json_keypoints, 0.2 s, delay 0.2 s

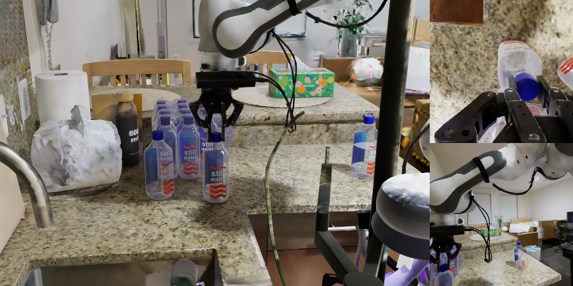R 463 328 172, 0 0 -100, 30 95 0, 30. Camera -588 851 547, 85 -42 -32, -44 -90 0
{"arm": {"points": [462.7, 328.4, 292.2, 455.1, 304.5, 172.3, 470.1, 351.7, 172.2]}}

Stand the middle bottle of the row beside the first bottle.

{"arm": {"points": [460.4, 307.2, 321.1, 456.9, 297.6, 201.1, 462.7, 316.7, 201.1]}}
